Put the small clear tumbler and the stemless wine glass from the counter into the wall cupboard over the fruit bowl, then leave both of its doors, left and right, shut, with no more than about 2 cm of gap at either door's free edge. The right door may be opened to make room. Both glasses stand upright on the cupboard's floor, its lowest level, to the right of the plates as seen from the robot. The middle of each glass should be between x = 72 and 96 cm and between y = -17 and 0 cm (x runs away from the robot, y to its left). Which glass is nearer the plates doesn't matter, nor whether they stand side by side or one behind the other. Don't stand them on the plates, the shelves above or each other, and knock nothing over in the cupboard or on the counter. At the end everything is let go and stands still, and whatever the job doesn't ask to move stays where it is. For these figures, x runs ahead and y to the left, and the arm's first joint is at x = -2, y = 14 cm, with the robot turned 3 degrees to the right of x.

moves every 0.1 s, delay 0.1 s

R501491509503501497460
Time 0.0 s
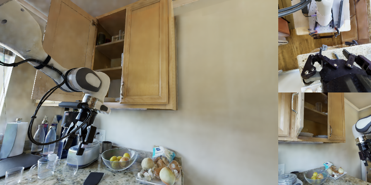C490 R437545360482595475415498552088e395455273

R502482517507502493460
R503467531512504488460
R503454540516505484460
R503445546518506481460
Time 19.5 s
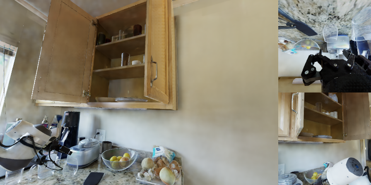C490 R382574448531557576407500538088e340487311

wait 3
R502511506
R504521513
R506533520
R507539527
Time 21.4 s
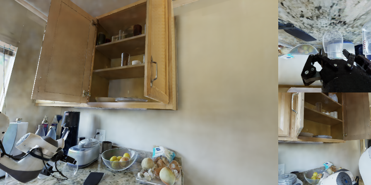C490 R387593458532558575407502538088e337501327

R501513510
R500511509
R500510508
R499510508
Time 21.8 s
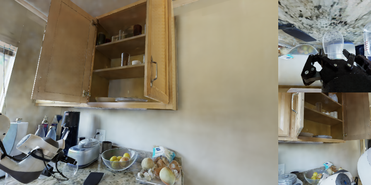C490 R387593459532558575407502538088e337503328

R500510508
R500509507
R501506505
R500503503
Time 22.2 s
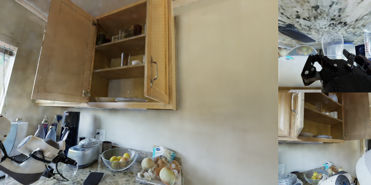C490 R387596460531558576407500538088e337505329

hold
R499498500
R499497499
R500498498
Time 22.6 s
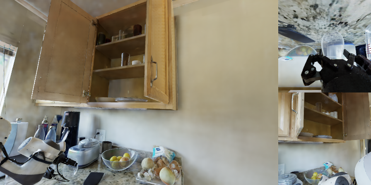C490 R387596461531557576407500537088e337507330

R500498498
R500498498
R500498498
R500498498
R500498498
R500498498
R500498498500500500460
R500498498500500500460
R501499498500500500460
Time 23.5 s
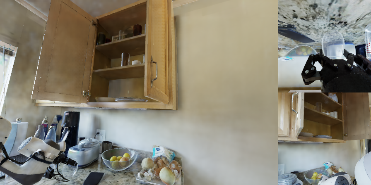C490 R387596461531557576407500537084e337507330

R501499498499500500460
R500499499500500500460
R500499499500500500460
hold
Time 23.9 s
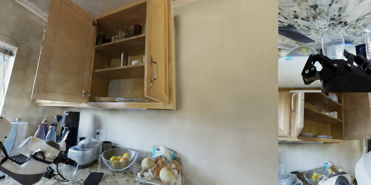C490 R387596461531558576407499538084e337506330

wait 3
R500491501
R500483501
R502473500
R504466498499502499490
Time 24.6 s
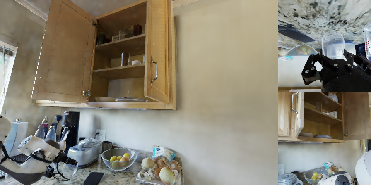C490 R387592461530557577407499537084e338503328

R511459494498504499490
R516455491497506499490
R524450488497509500490
R531449485497511501490
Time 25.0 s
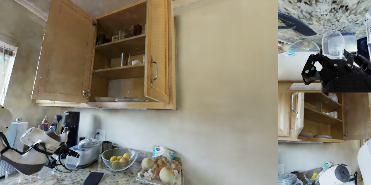C490 R391579461535555576409500542084e341494324

R538448482497514501490
R543448480497515501490
R545448479497517501490
R546447479497517501490
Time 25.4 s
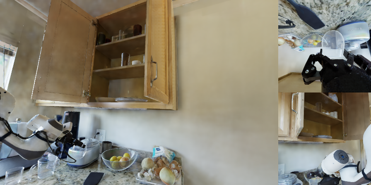C490 R404562457546555569417500556084e347481317

R546447480497517501490
R546446481498517501490
R546445482498517501490
R546443484499517501490
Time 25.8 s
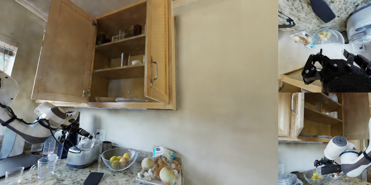C490 R420546450558557558429500570084e354472310

R544440487500517500490
R544437489500517500490
R543435490500514500490
R543433490500512499490
